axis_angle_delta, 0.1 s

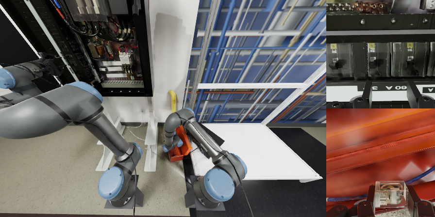R 517 -92 173, 0 0 -100, -100 5 0, 36. L 569 705 1206, 100 0 0, 0 0 -100, 42. Camera -107 3 1362, 76 1 -64, 1 -100 0

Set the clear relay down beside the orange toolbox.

right position: -0.7 1.7 4.8; rotation: 0.54 -0.75 -0.39 0.2; gripper: 1.2
left position: 0.0 0.0 0.0; rotation: -0.83 -0.51 -0.22 0.1; gripper: 4.2
